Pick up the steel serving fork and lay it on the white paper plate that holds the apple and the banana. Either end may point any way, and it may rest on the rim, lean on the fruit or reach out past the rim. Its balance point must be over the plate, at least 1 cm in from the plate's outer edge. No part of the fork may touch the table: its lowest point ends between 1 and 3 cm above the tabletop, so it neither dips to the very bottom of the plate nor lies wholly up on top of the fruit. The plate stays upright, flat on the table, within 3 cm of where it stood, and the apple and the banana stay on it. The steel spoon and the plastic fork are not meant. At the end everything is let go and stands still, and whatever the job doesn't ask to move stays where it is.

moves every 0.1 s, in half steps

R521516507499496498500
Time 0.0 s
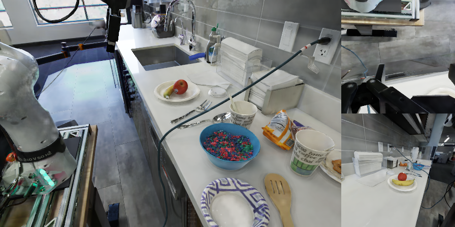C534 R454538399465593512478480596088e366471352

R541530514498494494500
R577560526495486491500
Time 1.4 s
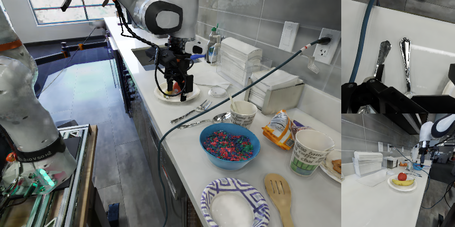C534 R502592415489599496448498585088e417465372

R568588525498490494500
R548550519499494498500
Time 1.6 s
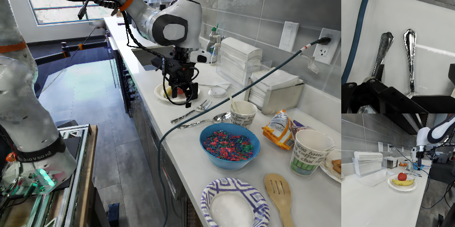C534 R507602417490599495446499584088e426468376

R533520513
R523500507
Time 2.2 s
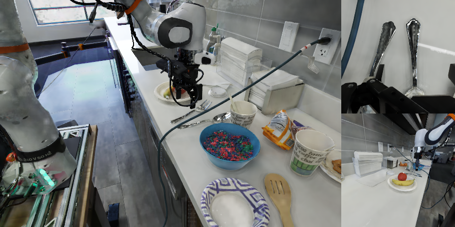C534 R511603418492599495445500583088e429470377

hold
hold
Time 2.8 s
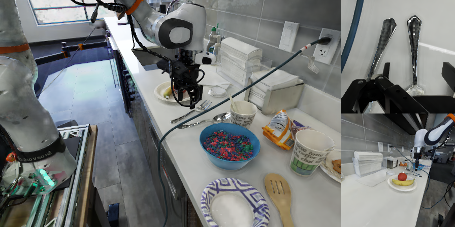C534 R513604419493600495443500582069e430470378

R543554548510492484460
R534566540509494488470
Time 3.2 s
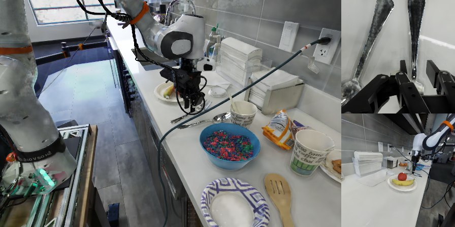C534 R517612424498600498441500581034e436474381

R515542513
R510524510
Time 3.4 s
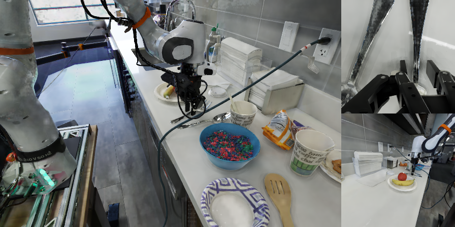C534 R517616425498600498440500580034e439475381

R509510508
R508502507
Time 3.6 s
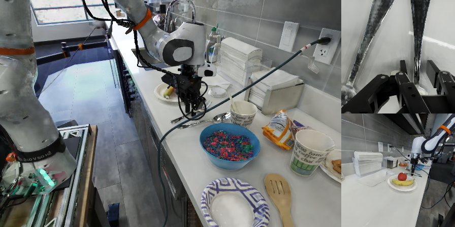C534 R517617425498600498440500580034e439476382

R506498508
R505498506
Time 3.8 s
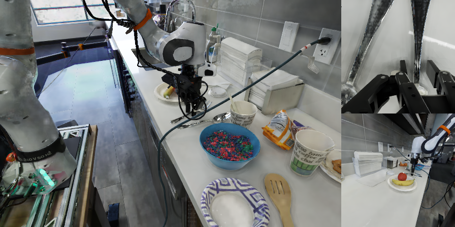C534 R518617425498600499440500580034e439476382

R504500505
R502500503
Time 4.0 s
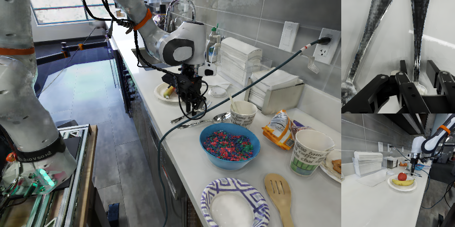C534 R518616425499600499440500580034e439476382

hold
hold
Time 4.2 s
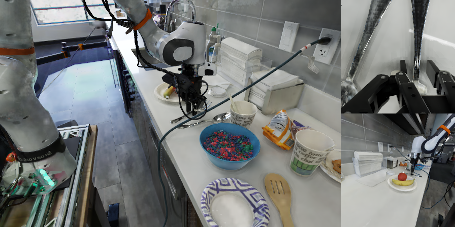C534 R518616426500600499440500580034e439476382

hold
hold
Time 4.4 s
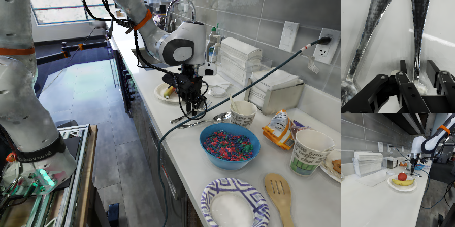C534 R519616426500600499440500580034e440476382

hold
hold
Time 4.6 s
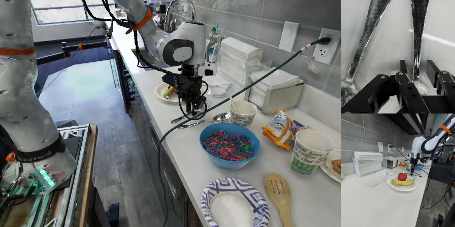C534 R518617426500600499440500580034e440476382

hold
hold
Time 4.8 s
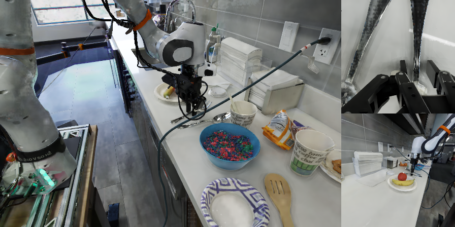C534 R518617426500600499441500580034e440476382

hold
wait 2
R500498500500500500467
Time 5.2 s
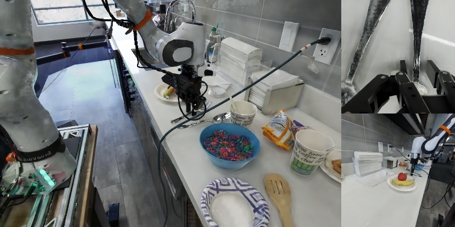C534 R518617426500600499441500581032e440476382

R500498500500500500467
R500498500500500500470
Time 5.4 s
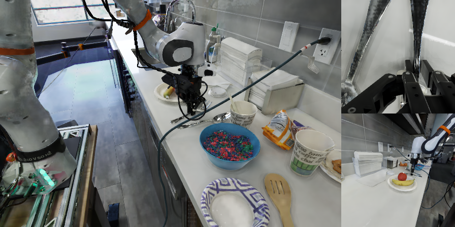C534 R518617426500600499441500581014e440476382

R500498500500500500481
R500498500500500500491
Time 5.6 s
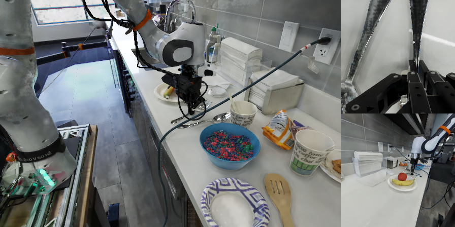C534 R518617426500600499441500581009e440476382

R500498500500500500492
R500498500500500500492
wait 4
R498472501
R498448501
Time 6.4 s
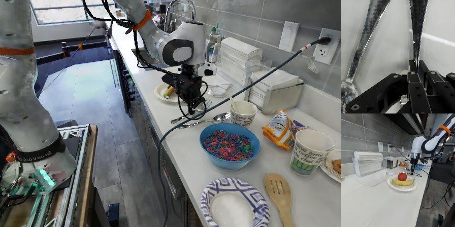C534 R519616426500600500441501581009e439476382

R490408520500498500492
R477376536500494503492
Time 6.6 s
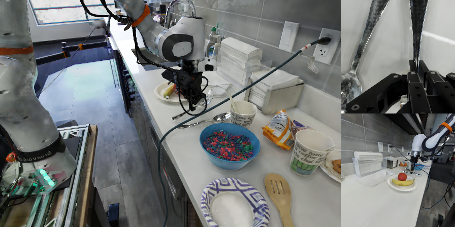C534 R519610427502600500440501580009e436474381

R461372574500492503492
R449380606501490504492
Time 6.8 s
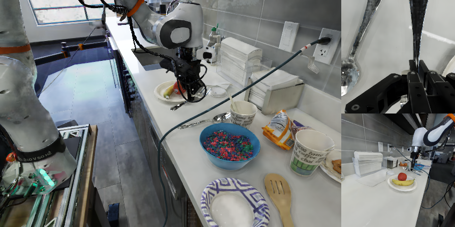C534 R517601432503600500438502579009e431471380

R437412633499490506492
R433440644501490507492
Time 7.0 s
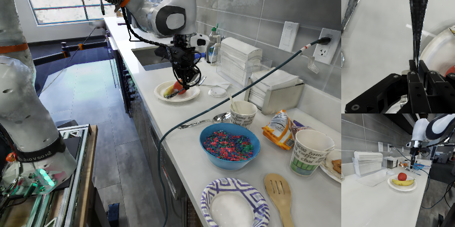C534 R512593442503600500436502577009e427469381

R435468650499490508492
R439486649498488507492
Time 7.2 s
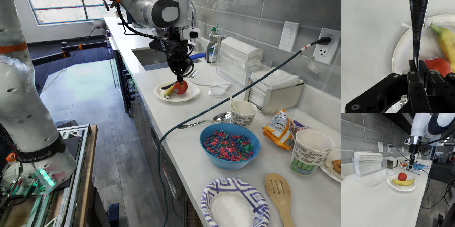C534 R507590454503600501434501575009e425470383

R446504652498488507492
R450518653498488507492
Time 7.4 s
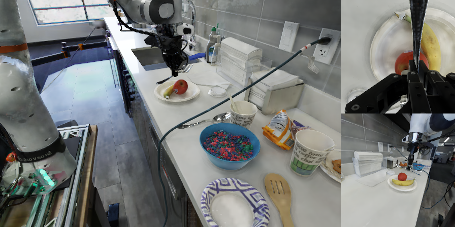C534 R503589462503600501432501573009e425470385

R454542653498492507492
R458560650495494507492
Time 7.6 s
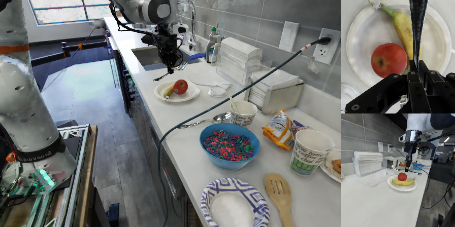C534 R497591476503600502429501571009e428473390

R471584619495496507492
R483600592495498507492
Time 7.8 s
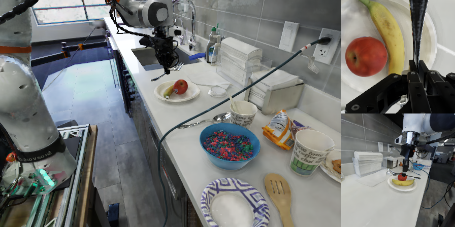C534 R493596485502600501428501570009e431477396

R500592556497500505492
R512576534
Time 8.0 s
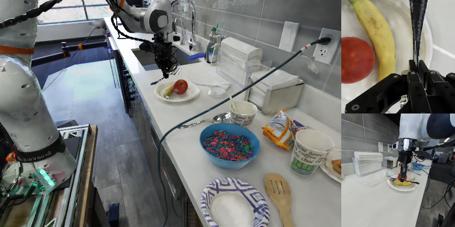C534 R491601488501600499428501569009e434480399

R516548520
R515524516
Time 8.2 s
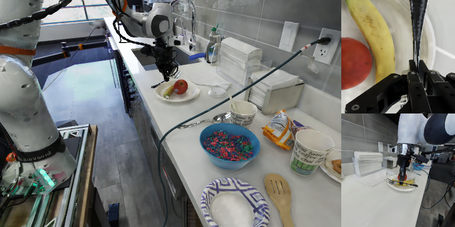C534 R492606489501600499428501570009e436482401

R514510515
R511504514
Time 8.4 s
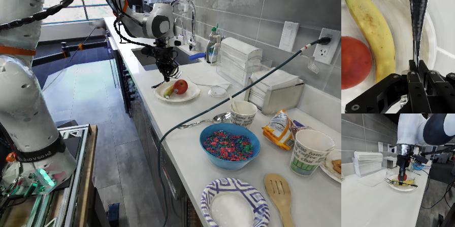C534 R492607489501600499428501570009e436482401

R509506511
R507508509
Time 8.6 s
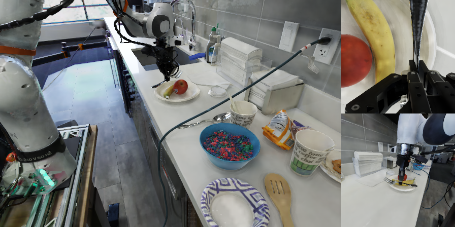C534 R493606489501600500428501570009e437483401

R506508508
R505508506
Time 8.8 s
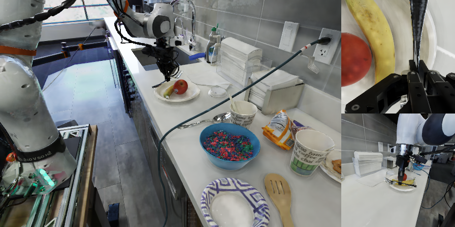C534 R493607490501600500428501570009e437483402

R504506505
hold
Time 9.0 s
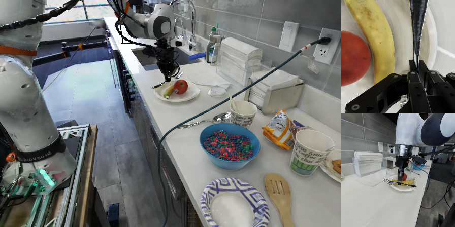C534 R493608490500600500428501570009e438484402

hold
R499496498
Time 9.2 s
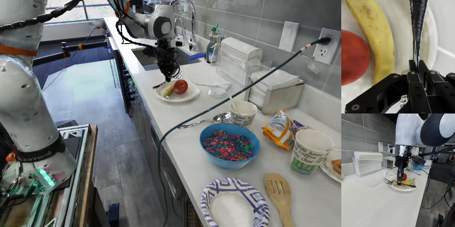C534 R494608491500600500429500570009e438484403

R498496497
R496496495
R496496495
R496496495
R496496495
R496496495
R498506497
R502514499
R502520499
